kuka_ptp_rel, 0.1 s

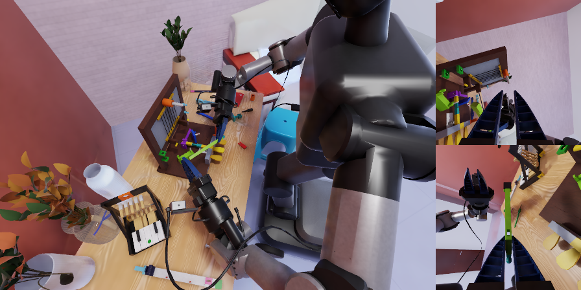R joints -30 -41 37 -89 -116 57 -112, 317 29 189, -4 94 -33, 44 -28 -85, 12. L joints -9 66 -48 -91 38 -59 3, 390 205 282, 69 -67 27, -35 3 94, 21. Camera 220 458 796, 13 -55 -83, -97 -22 -1

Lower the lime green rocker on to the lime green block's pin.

R: PTP_REL {A1 -1.57, A2 0.26, A3 1.56, A4 -0.11, A5 4.29, A6 -0.38, A7 2.58}
R: GRIP(0.0)
L: GRIP(21.3)
